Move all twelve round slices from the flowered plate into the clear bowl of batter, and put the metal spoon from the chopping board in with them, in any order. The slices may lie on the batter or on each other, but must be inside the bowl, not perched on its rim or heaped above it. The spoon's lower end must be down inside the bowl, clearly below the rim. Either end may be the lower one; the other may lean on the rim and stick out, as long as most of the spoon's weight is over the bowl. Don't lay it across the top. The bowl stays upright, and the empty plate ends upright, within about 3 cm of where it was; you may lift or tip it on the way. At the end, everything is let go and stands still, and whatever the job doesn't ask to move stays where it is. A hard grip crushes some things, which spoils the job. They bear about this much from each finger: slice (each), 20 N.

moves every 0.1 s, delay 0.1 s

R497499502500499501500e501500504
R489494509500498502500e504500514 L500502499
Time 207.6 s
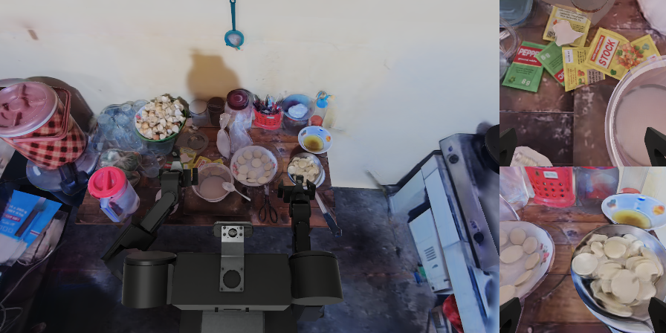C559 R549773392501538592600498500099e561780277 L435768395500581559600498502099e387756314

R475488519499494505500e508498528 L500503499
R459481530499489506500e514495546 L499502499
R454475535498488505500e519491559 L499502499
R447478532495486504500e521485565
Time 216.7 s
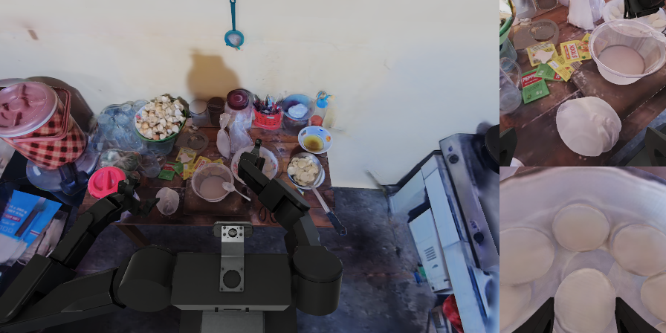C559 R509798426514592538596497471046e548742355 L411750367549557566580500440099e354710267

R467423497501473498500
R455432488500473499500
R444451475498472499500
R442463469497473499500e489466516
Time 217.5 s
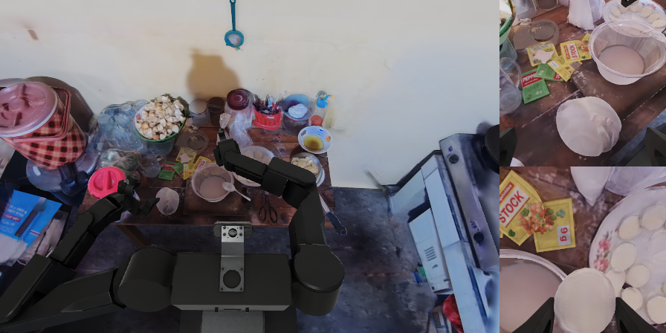C559 R473770410494596526592496539046e545721366 L411750367549557566580500440099e354710267

R455524470495479499500e472495502
R473529483498482497500
R489537494497485498500
R495546495495485497500
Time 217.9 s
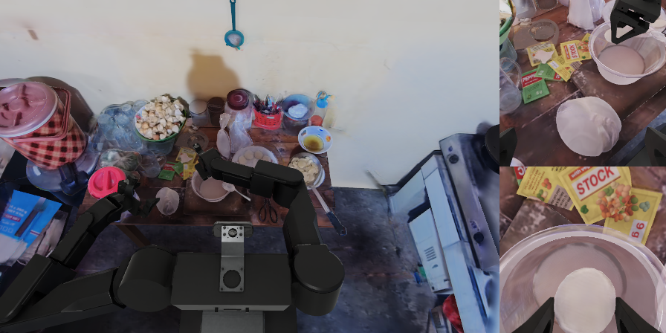C559 R460782402487598517576499565046e536722365 L411750367549557566580500440099e354710267

R498544492495491497500e489509496
R498531494498496498500e490505497
R497513497500497499500
R495505496
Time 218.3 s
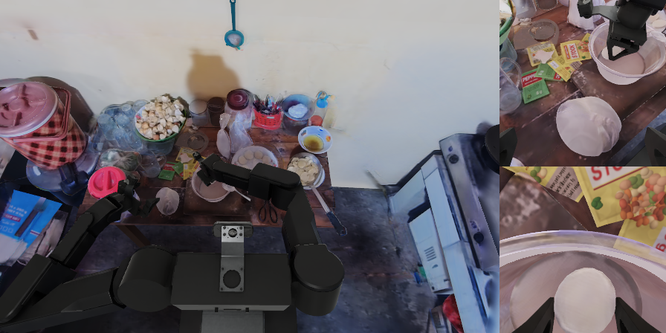C559 R461792402489598513573499569046e535724365 L411750367549557566580500440099e354710267

R494504493500498500514
R493503492500497500507
R493503492
R493503492
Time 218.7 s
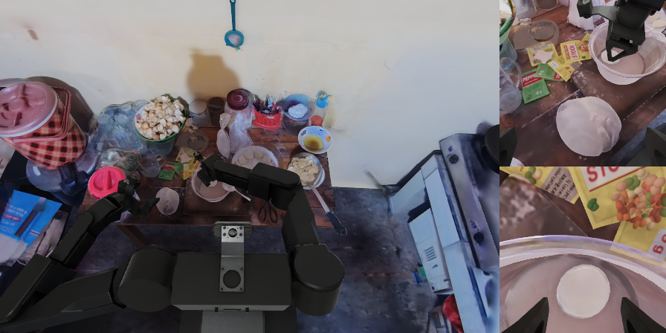C559 R461792402488598513572499569054e535724365 L411750367549557566580500440099e354710267

R494503492
R495503493
R497502496
R498500498
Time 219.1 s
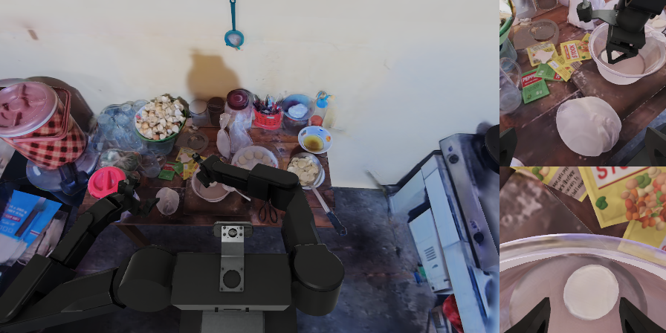C559 R460793400489599512571500570054e534724364 L411750367549557566580500440099e354710267

R498499499
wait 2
R500487500500506498500
R501475500500511496500
R503456502502515495500
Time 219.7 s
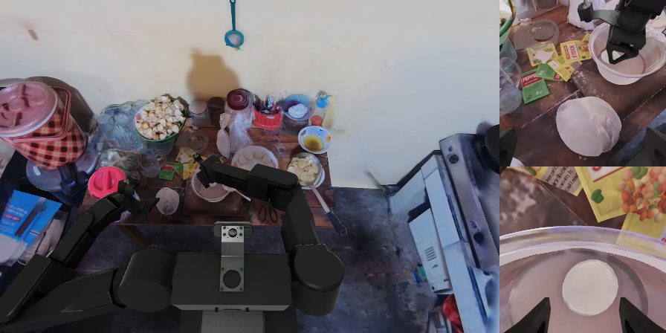C559 R462792399494599510578498563054e533722365 L411750367549557566580500440099e354710267

R508439508504519494500
R519438514506520493500e500448515
R529447515505520493500e504446513
R544464516505520490500
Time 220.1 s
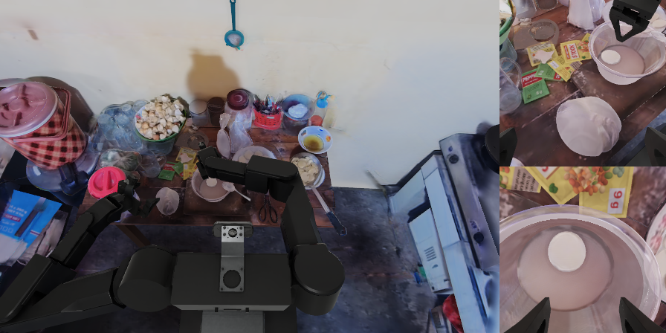C559 R468772401508599513592487536053e533711368 L411750367549557566580500440099e354710267

R554478518504523491500
R564494520502524490500
R564499521502524490500e517477504
R562503522504525490500e511480503
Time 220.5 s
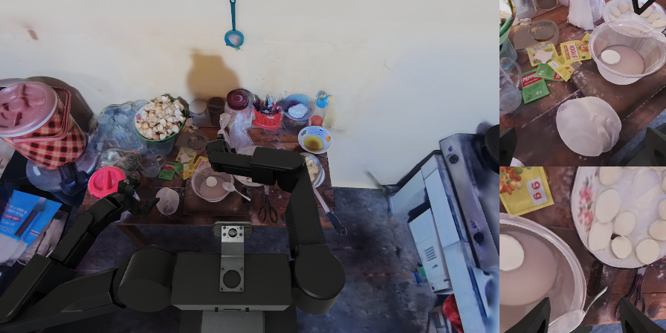C559 R487770403523597507597476506053e536702370 L411750367549557566580500440099e354710267

R564505525505526488500
R562518520503527489500
R559528515502528490500
R548542504501527491500
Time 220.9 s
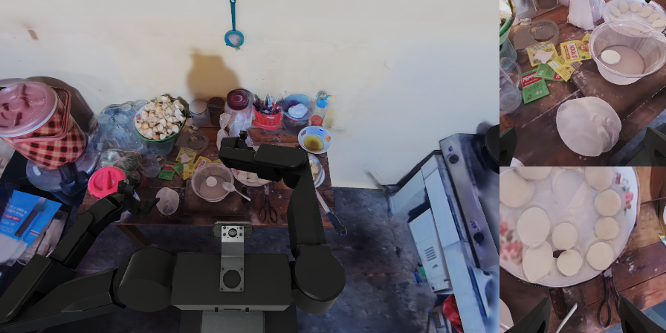C559 R507775410539592503589463474053e536702370 L411750367549557566580500440099e354710267

R539553496500525492500e485535493
R523546493500515495500e487529493
R510530497501505497500
R505518499
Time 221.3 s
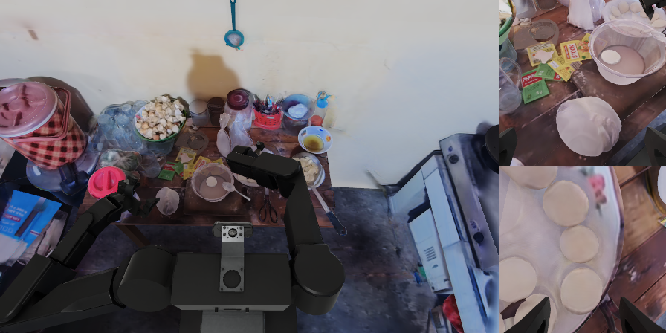C559 R517793407546588494579456457053e534713368 L411750367549557566580500440099e354710267

R505514498
R503507500
R502503501
R502500503
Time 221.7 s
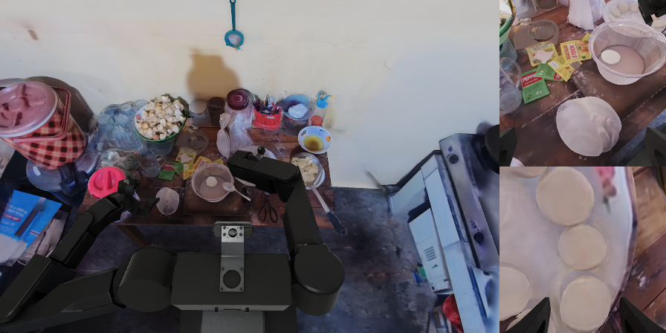C559 R518797406546588493578456456053e533716367 L411750367549557566580500440099e354710267

R502500502
R502500502
R502500502
R502500503
R502499503
R502499502
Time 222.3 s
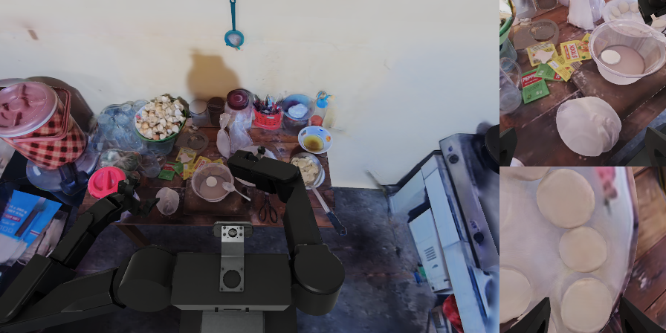C559 R518797406546589493578456455053e533717367 L411750367549557566580500440099e354710267

hold
hold
hold
R502502498
R503504497499500499500
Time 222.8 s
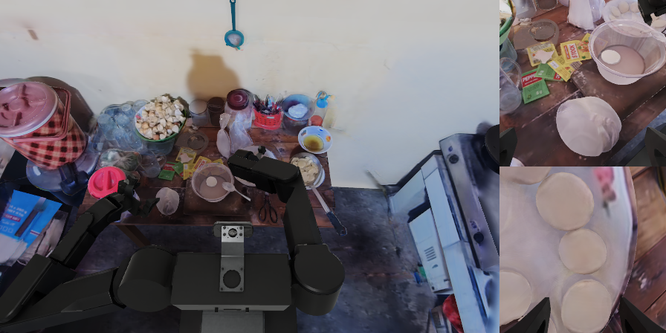C559 R518797407546589494578457455053e533717367 L411750367549557566580500440099e354710267

R503506495
R504505496498500499500
R504503497
R504501499
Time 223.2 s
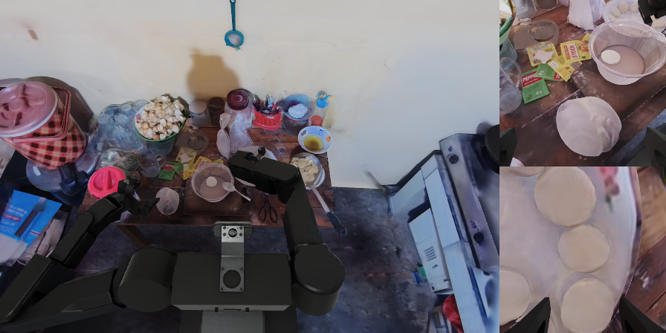C559 R518798406545589492578456455053e533718367 L411750367549557566580500440099e354710267

R504501499
R504501499
R504501499
R503501500
hold
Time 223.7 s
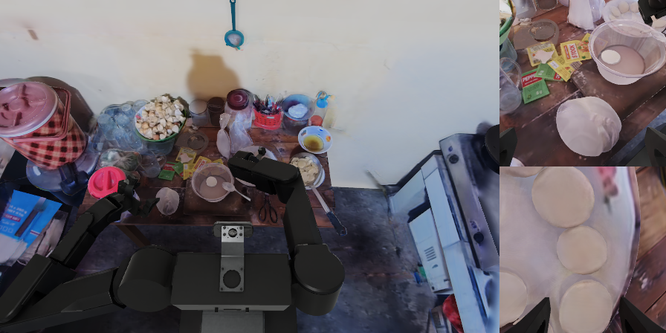C559 R519798406546588492578456455053e533718367 L411750367549557566580500440099e354710267

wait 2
R502500499
R503501498499501500500
R502501499499501500495
R502501499500500500495
R502501500500501500495
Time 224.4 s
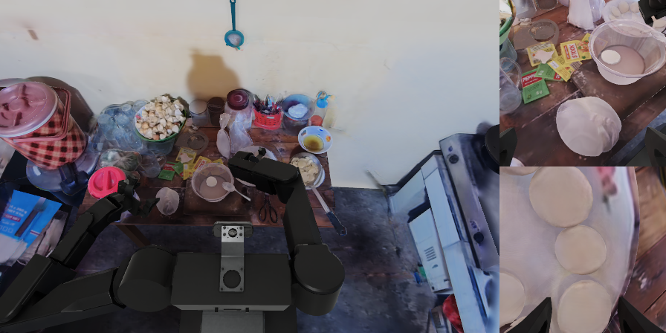C559 R519798405546588492577455455048e533718367 L411750367549557566580500440099e354710267

R501501499500500501495
R501501499500500501495
R501501498499500501495e500497501
R501501498e500497501
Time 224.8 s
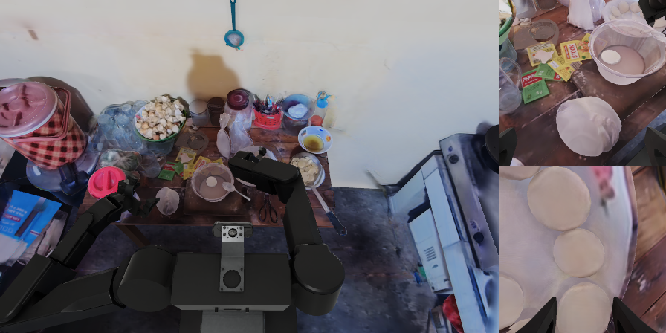C559 R519799405546588492577456455041e534717367 L411750367549557566580500440099e354710267

hold
hold
hold
hold
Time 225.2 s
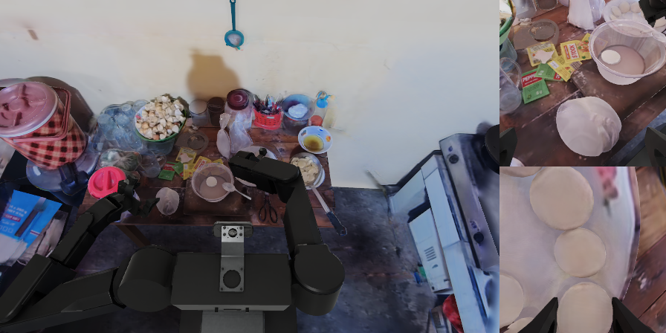C559 R519799405546588492578456455041e534717367 L411750367549557566580500440099e354710267

R500501500500500500495
R500500500500500500495
R500500500500501500495
R500500500500500500508
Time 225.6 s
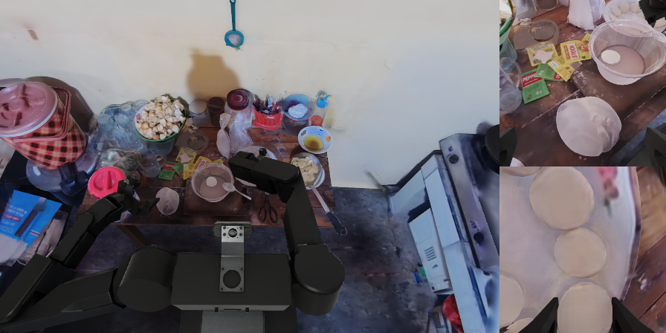C559 R519799405546588491578455455040e534717367 L411750367549557566580500440099e354710267

hold
hold
R498496502501499500500
R496491503502498499500
R493481505501497500500
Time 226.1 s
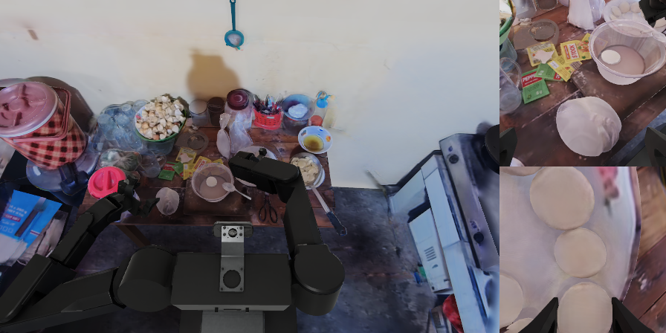C559 R519798405547588492578455456040e534715368 L411750367549557566580500440099e354710267

R491473507501496501500
R484453513502488505500
R480441515502482509500
R469440511502478510500
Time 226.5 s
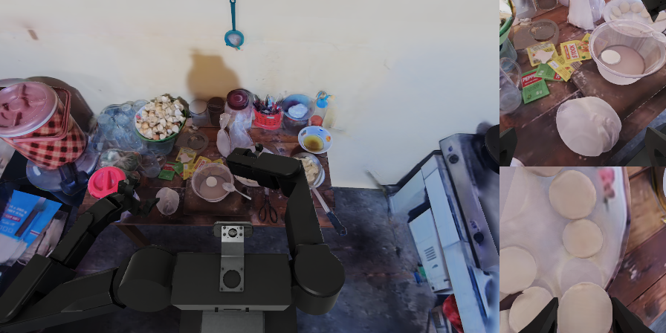C559 R514785407542591498585459467040e536706369 L411750367549557566580500440099e354710267

R457447504502478511500e504453504
R441460495500477512500e491466501
R436463496502476511500
R428475493502477512500
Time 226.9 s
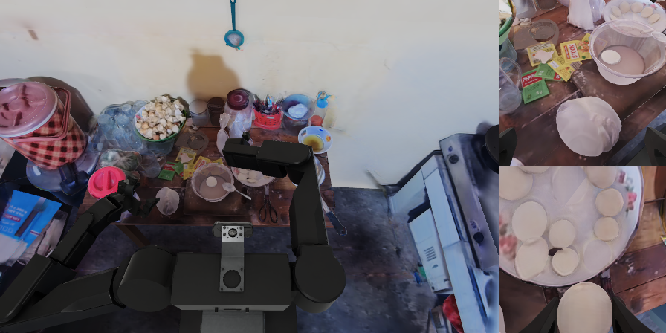C559 R499771408529596507596472492040e537693371 L411750367549557566580500440099e354710267

R425483490502476512500
R428498490502477511500
R433511490502479511500
R446532489500480510500
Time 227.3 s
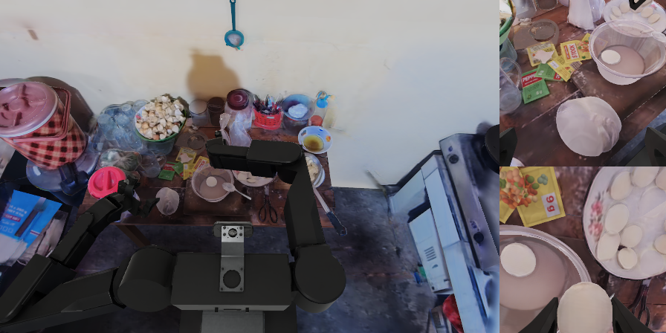C559 R473769405510598516596486524040e531695370 L411750367549557566580500440099e354710267

R459545492499482510500
R477546497499487508500
R486541501500489507500
R491528503501493504500
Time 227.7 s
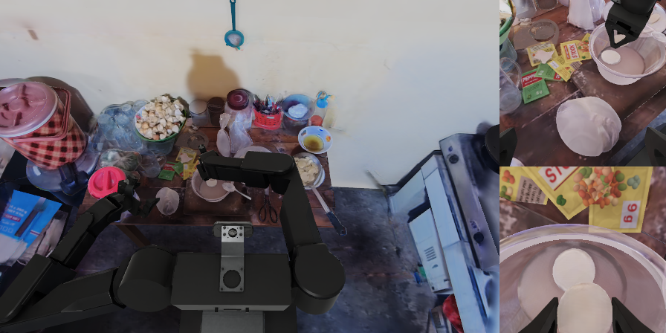C559 R461787402494599515588498548040e528707369 L411750367549557566580500440099e354710267

R498520503500498502500
R498509505e500512497
R499504504
R496502501500501501514
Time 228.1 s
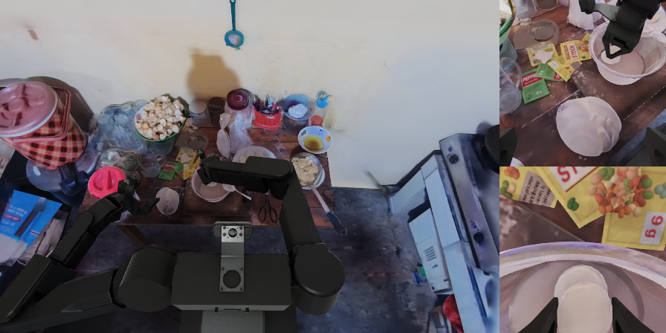C559 R461793402492599515586499551040e528712368 L411750367549557566580500440099e354710267

R497498503501501501510
R497497504501501501505
R496497503
R496497503
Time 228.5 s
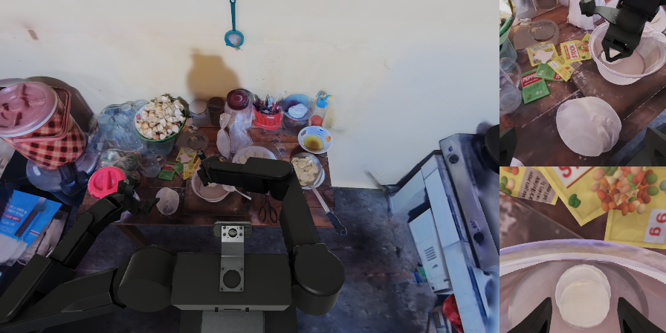C559 R461793402492599515586500550051e528713367 L411750367549557566580500440099e354710267

R498499503
R498500501
hold
R498500499
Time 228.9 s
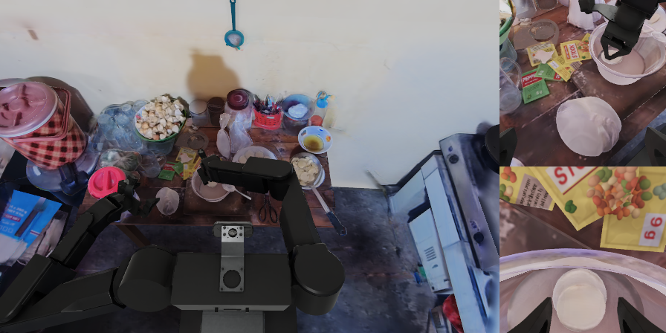C559 R461793403492599515587499549051e528713367 L411750367549557566580500440099e354710267

R498500499
R498500499
R498500499
R498500499
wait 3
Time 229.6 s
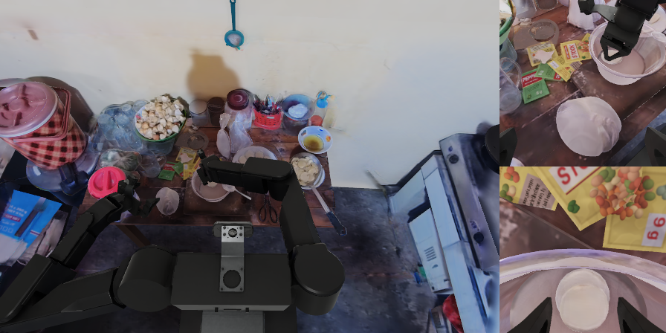C559 R461793402493599514587499549051e527711368 L411750367549557566580500440099e354710267

hold
R501485500499501497500
R503470501498503494500
R507446507500503492500
R513428512501502490500
R524438515501501490500
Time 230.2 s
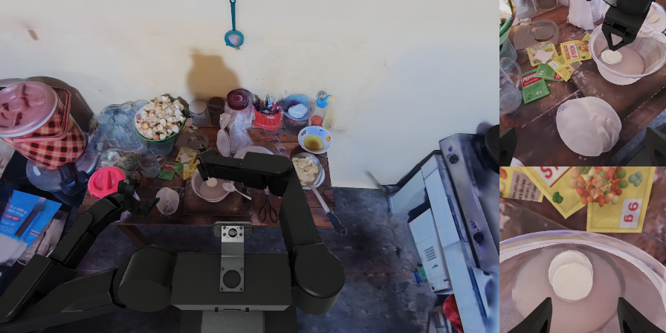C559 R465777404504599510590492543051e527703369 L411750367549557566580500440099e354710267

R537457516500502489500
R556482517498504488500
R570495523498506487500
R575508524498507486500
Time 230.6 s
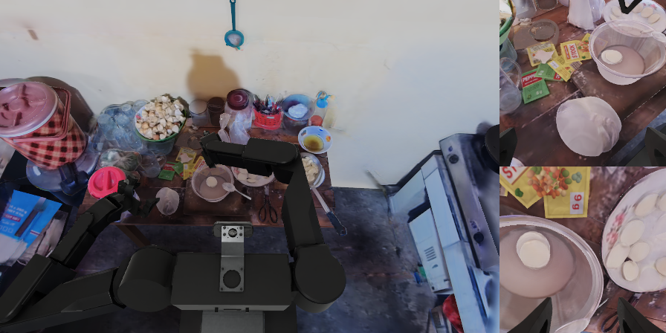C559 R480768409518598507589480541051e530691370 L411750367549557566580500440099e354710267

R572517524499507486500
R569529520499507486500e509506501
R569538518499508486500e506515500
R565549509497508485500
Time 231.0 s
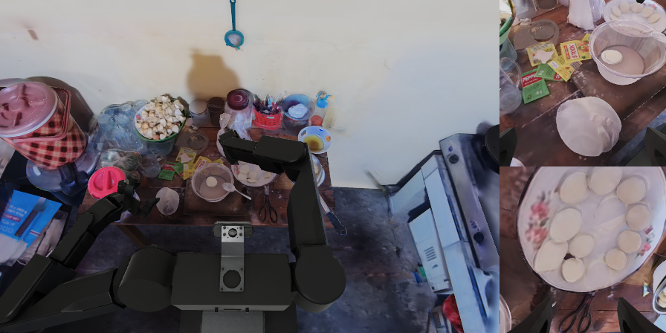C559 R502776416535594504587466536051e535694371 L411750367549557566580500440099e354710267

R560555505497509486500
R547547501498506491500
R534535500500503496500
R521519500e513518498
